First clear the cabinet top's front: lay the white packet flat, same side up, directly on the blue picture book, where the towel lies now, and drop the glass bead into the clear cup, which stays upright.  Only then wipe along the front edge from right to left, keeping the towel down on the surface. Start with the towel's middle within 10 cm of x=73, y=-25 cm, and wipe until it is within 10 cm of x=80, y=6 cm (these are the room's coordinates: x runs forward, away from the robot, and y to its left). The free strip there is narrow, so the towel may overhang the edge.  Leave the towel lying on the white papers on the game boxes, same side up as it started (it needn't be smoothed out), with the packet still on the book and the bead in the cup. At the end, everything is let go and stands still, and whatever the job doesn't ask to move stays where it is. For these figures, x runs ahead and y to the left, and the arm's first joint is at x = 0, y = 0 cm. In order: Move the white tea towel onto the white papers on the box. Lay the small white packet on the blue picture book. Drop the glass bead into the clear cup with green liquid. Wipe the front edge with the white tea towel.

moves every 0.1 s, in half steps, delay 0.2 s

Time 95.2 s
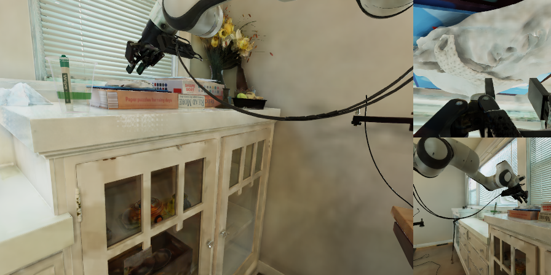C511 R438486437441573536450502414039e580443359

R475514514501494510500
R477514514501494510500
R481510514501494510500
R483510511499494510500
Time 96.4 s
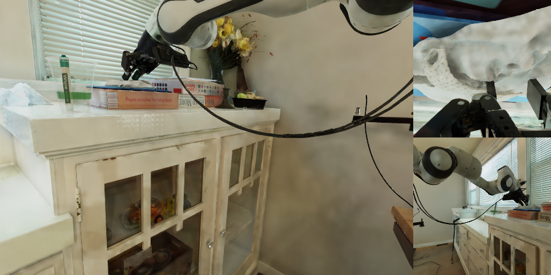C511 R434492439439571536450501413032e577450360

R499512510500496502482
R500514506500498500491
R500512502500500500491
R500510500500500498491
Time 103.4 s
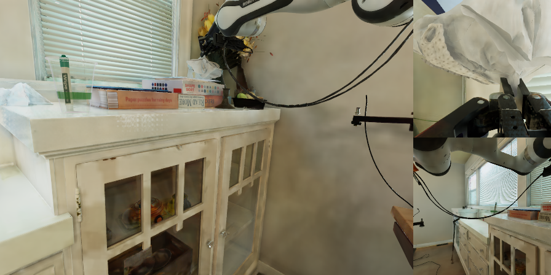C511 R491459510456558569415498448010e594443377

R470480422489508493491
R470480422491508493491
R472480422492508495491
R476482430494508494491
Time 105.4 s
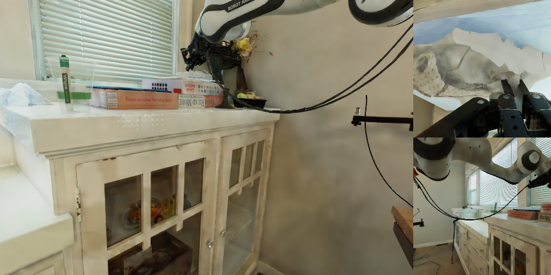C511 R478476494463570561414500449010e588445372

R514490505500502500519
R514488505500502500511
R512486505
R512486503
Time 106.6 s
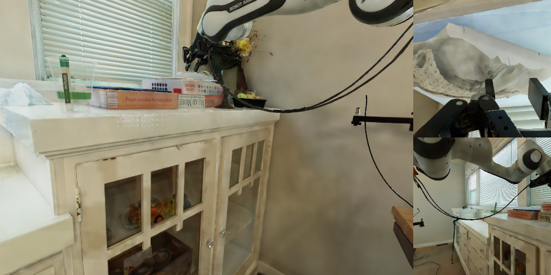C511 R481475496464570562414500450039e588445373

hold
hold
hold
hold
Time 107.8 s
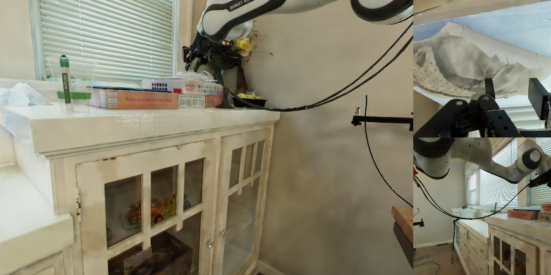C511 R481475495464570561414500449039e589444372

R513480487
R526458474
R542454450500508502510
R559460431500514500510
R555478435500514500507
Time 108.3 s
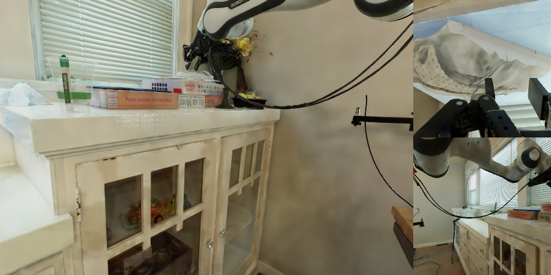C511 R481473494464570562413500450040e589441370

R558498427498518500517
R564512423498520500517
R568518416500524502514
R555514429500518502505
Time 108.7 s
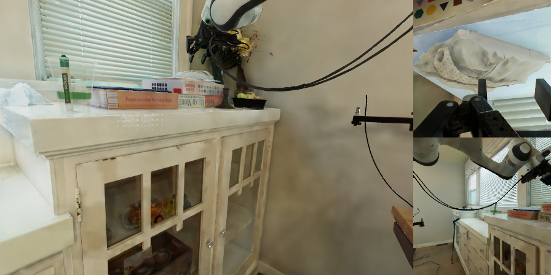C511 R487468485470569565410501457055e593428361

R554520427498520504519
R556524427498522504520
R560528423500526504517
R545520436500520504509
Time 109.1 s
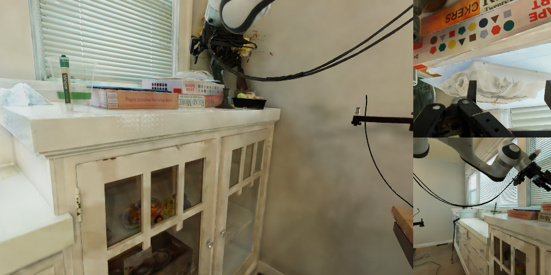C511 R495472475478569569405501469071e596419351

R538534443500514502505
R536546451500510502500
R533546463500508502500
R524558470
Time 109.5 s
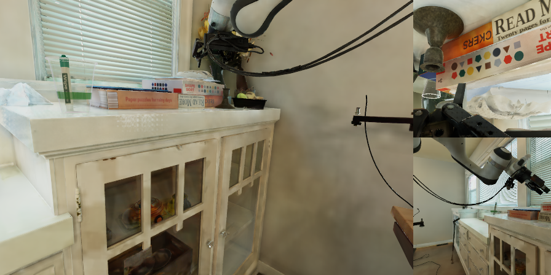C511 R502477466485569571402501479087e599414344

R514564479
R507554487
R502552494
R496544500
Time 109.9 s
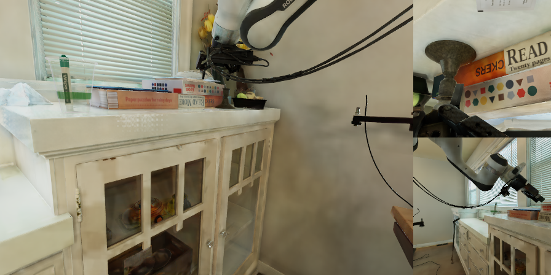C511 R507488461488570571402501483089e600413341

R490540505
R487536509504498502500
R485524511506498502500
R483518513506496502500
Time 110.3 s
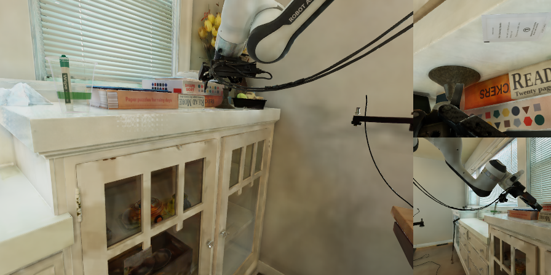C511 R509497459488571570402500483089e599413341

R481510514506496502500
R483508513506496502500
R483508515506498504500
R483508515506498504500
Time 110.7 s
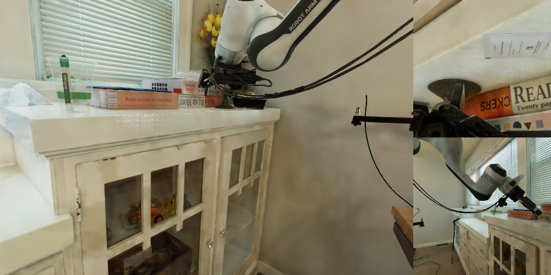C511 R509502458488571569402501483089e597414341

R483508515506498504500
R483504513506496502500
R481498514506496502500
R481492514506496502500
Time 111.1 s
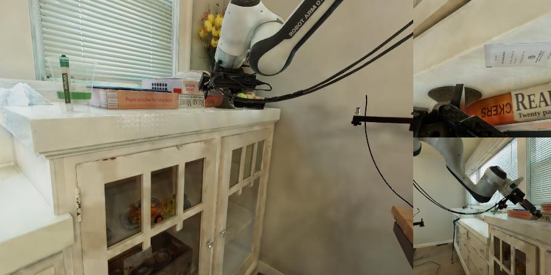C511 R509505458488571569401500483089e596415341

R481488516506498502500
R481488516506498502500
R481488516506498502500
R481488516506498502500
R485490513506498502500
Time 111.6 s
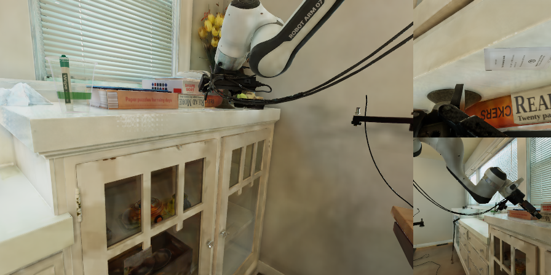C511 R509506458488571569402500482089e596416341

R489494511
R493496507
R496498504
hold
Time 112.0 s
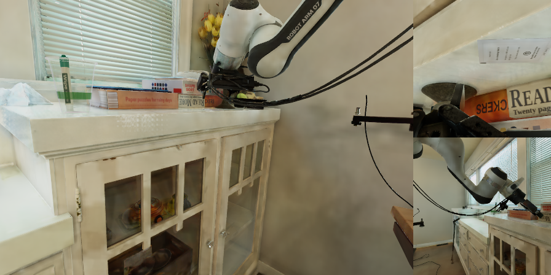C511 R507504460486569571402500481089e594417341

hold
hold
hold
hold
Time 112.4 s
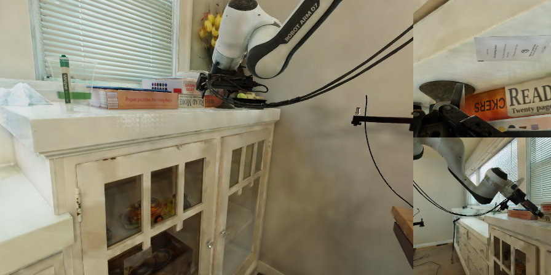C511 R507504460486569572402500481089e593417341

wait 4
R498516502498496500500
R494530504498494500500
R494532506498494500500
R494540506498494500500
R494540504498494500500
R494532502
R494530500
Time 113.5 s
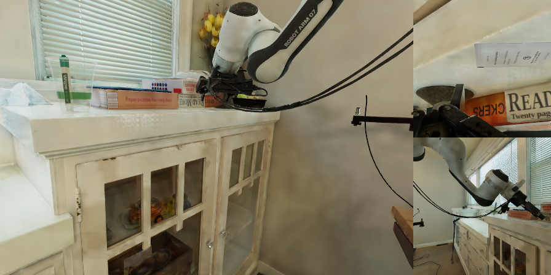C511 R506507461485568571402500479089e592419342

R494528498
R494526498
R496528498
R496528500
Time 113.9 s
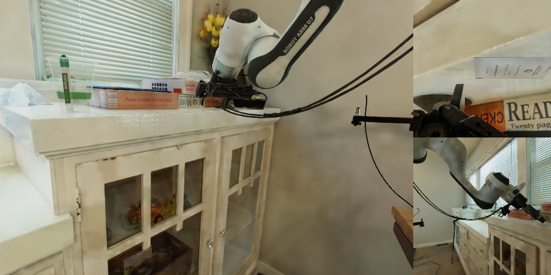C511 R506510461484568571402500478089e591420342

R498528500
R498522502
R498516502
R498510502
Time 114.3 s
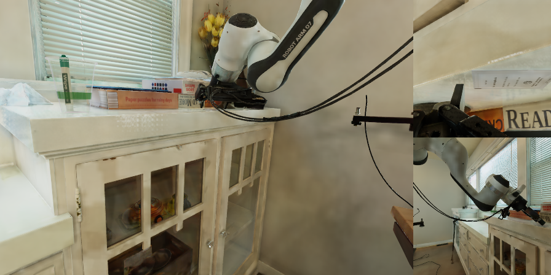C511 R506513461484569571402500478089e589421342

R498508500
R498506500
R498506500
R498506500498498500460
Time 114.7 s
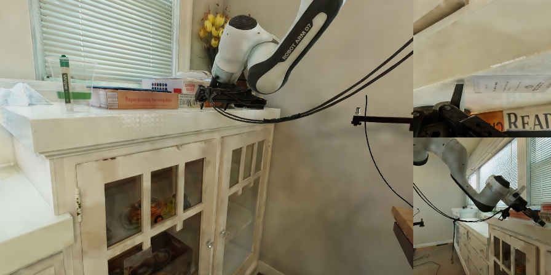C511 R506514461484569571402500478089e589422342

R498504500500500500460
R498504498500500500460
R500500500500500500460
R500500500500500500460
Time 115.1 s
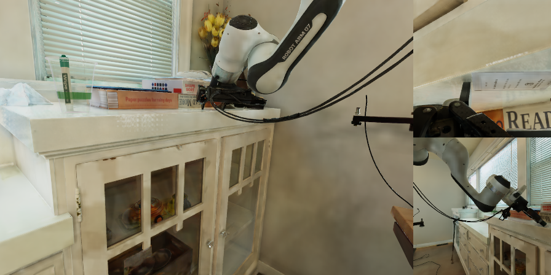C511 R506513462483568571403499478074e589422343

R500500500500500500460
R500500500500500500460
R496472496
R493442491
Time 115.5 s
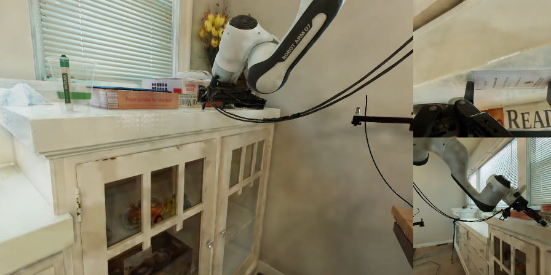C511 R506513462483568571403499478071e589422343

R482402477
R477372464
R470376446498484496490
R464396431498466494490
R462428423495456492490
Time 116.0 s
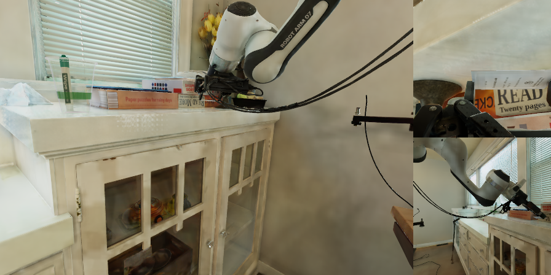C511 R501502461481567572403497477071e592419343

R461454417495450492490
R477476434496462494490
R475480434496460494490
R470478430496456494490
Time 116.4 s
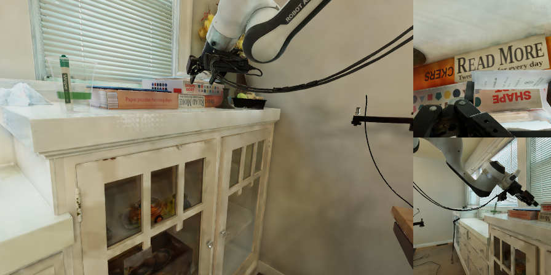C511 R492490452468566568409499458071e599414342

R477482440496464496490
R471476438496460496490
R465474435496456496490
R453474436498448494490
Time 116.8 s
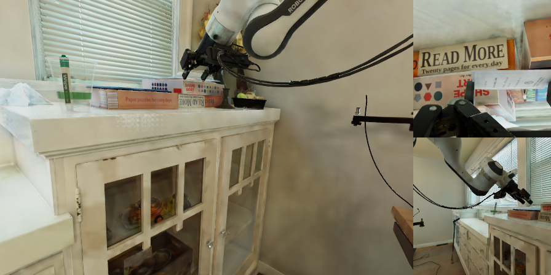C511 R486488444457567560419499442071e602412344

R447476440498444494490
R436480457500454496490
R424482472502464496490
R424488484502476496490
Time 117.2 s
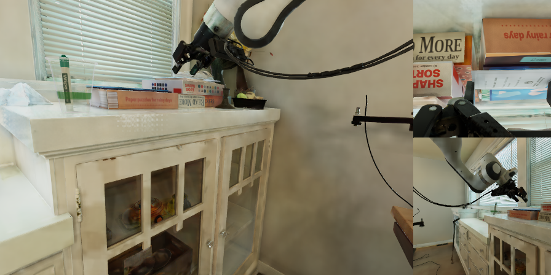C511 R477484436444569547435498424071e605411347

R414502499500484496490
R405514514500490494490
R398518526500494494490
R414518525500496496490
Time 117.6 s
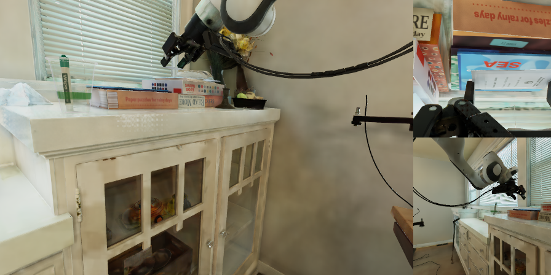C511 R467480433439568541444499417071e603414351

R410520529
R406520530
R396520532500496494490
R410516523500496496490
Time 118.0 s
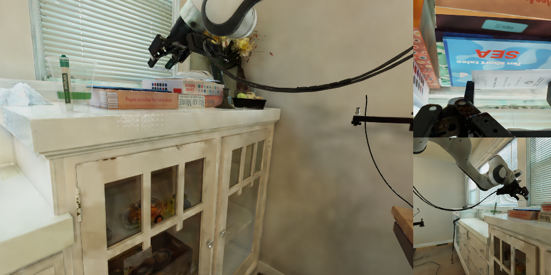C511 R457481437438568540444499417071e595422355

R404518524
R402520524
R407520519500494496490
R421532510502494500490
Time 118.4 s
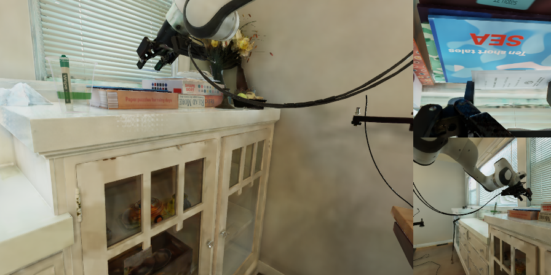C511 R447483443439568541444499417071e587433360

R434542503504494504490
R449540494504494504490
R461540487504494502490
R471534482502494500490
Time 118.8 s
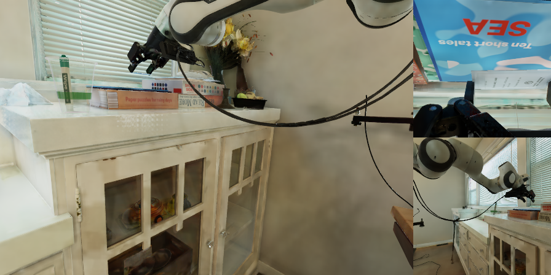C511 R439486447439567541443499418071e581446363

R476530480502494498490
R480522479502494498490
R480520479502494498490
R482522479502494496490
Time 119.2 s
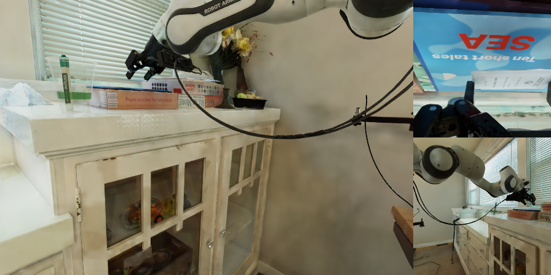C511 R437491448438567541443498418071e579451364

R482522479502494496490
R482524479502494496490
R482526477502494496490
R482522477502494496490
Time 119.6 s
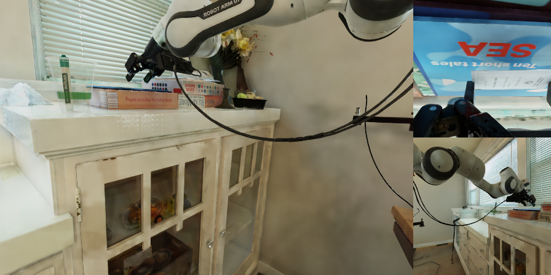C511 R437493448438567541444498418071e579452364

R482518477502494496490
R482512479502494498490
R484510479502494498490
R484508479502494498490
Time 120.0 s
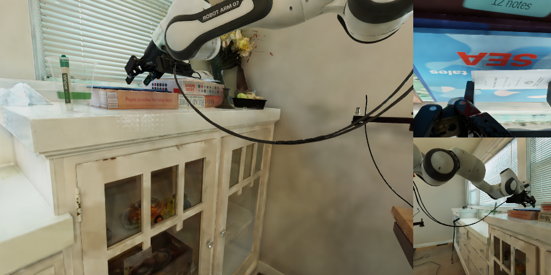C511 R437495448439568541444498417071e578453364

R484508479502494498517
R486508481502496498517
R491506489502498498517
R496504496502498498512
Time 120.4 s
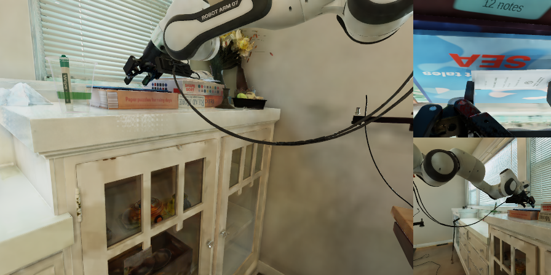C511 R435496446438568540445498417074e578453364

hold
R504500506
R504500504
hold
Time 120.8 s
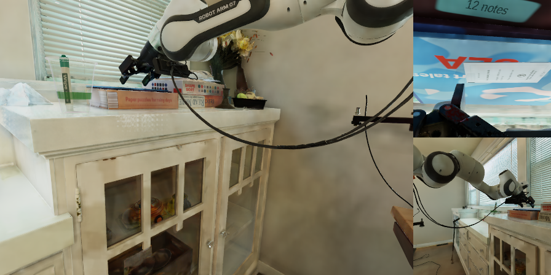C511 R434496445438567540446500416088e577454363

hold
hold
hold
hold
hold
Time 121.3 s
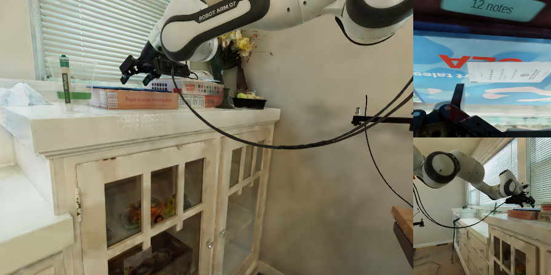C511 R434496445438568540446500416088e577454363

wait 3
R509474493
R519448486
R540424479
R562410473498502498500
R588428475494508494487
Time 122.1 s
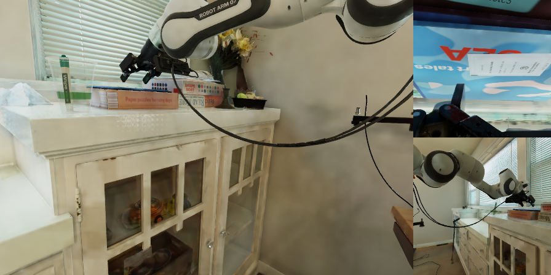C511 R434493445438567540446500416088e578452363

R611450481491512491487
R617476489491514489490
R626492492491516489488
R630500494489518489490
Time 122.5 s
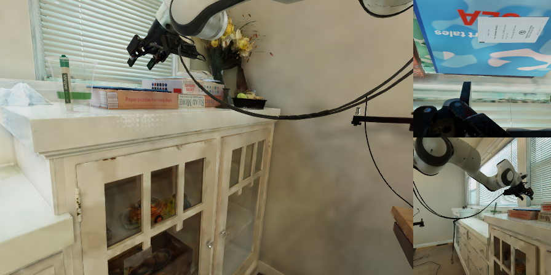C511 R442481444439568541444500417076e583439360

R634500493489518491489
R608502489491514493500
R608500491493514493489
R610498493493516493489
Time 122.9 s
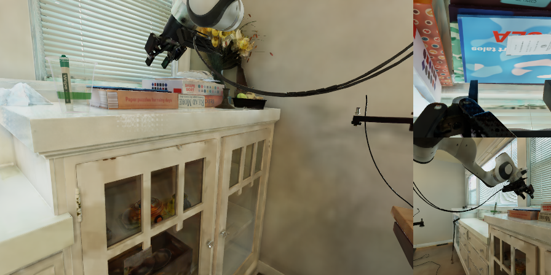C511 R455479446445572542439500421065e591427357

R620498496493518493489
R600498494494516494500
R602496498493516493489
R604498502493516493489
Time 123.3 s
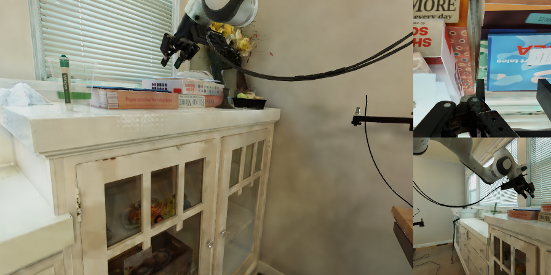C511 R467478448449575543434499425054e597420355

R615498511493518491491
R595498506495514492500
R595498512496514494500
R596498518496512496500
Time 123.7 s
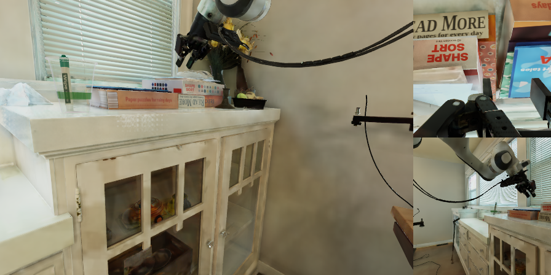C511 R479477450455578544430499429043e602415353

R604500526496512496500
R588502519498510496500
R586502521498508496500
R584502525498508496500
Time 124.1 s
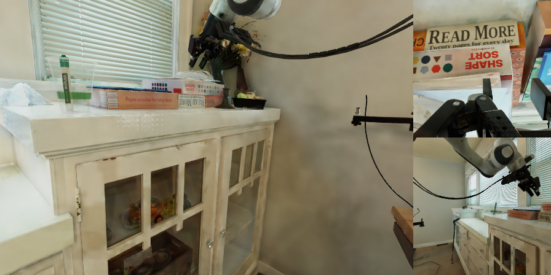C511 R490476456459579545426499433043e607412352

R591502535498508496500
R576502524498506498500
R576502528496506498500
R575504532496504498500
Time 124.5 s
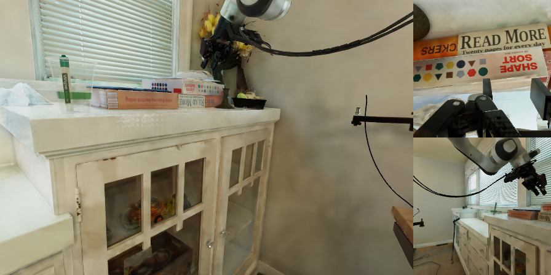C511 R500476462462580547423500437043e610410353

R582504542496506498500
R567504531
R569504535498504498500
R569504537496504498500
